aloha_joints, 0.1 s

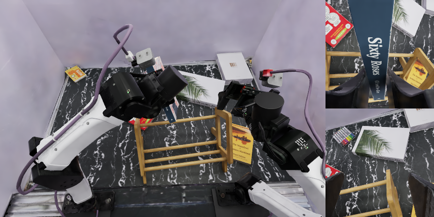R joints 30 42 61 -35 31 24, 249 -241 335, 97 -3 -24, -9 -97 -24, 93. L joints -65 101 128 -79 -44 -66, 246 0 362, 82 -11 -57, 11 -94 33, 22. Camera -119 4 830, 56 -1 -83, -4 -100 -2
[-1.136, 1.759, 2.231, -1.386, -0.765, -1.148, 0.24, 0.524, 0.739, 1.059, -0.614, 0.537, 0.416, 0.99]

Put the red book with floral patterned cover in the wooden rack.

[-1.220, 1.757, 2.116, -1.396, -0.797, -1.227, 0.12, 0.524, 0.739, 1.059, -0.614, 0.537, 0.416, 0.99]
